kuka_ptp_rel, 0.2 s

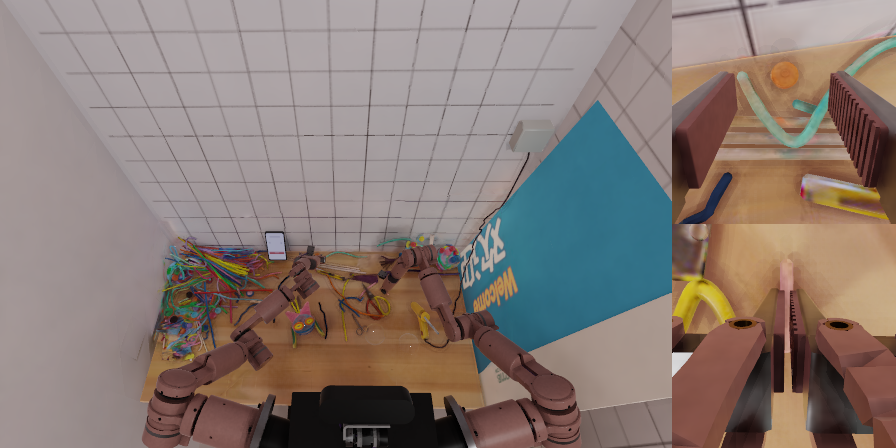R joints -39 100 99 -44 1 85 -37, 512 -125 19, 10 13 -99, 79 -61 0, 3. L joints -128 -108 117 -56 15 61 -44, 653 161 47, 61 -10 -78, -16 -99 1, 46. Camera -102 39 1364, 57 2 -82, 1 -100 -2

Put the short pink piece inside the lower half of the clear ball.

R: PTP_REL {A1 0.50, A2 -0.01, A3 -0.28, A4 -3.62, A5 0.20, A6 4.15, A7 0.38}
R: GRIP(0.0)
L: GRIP(45.4)
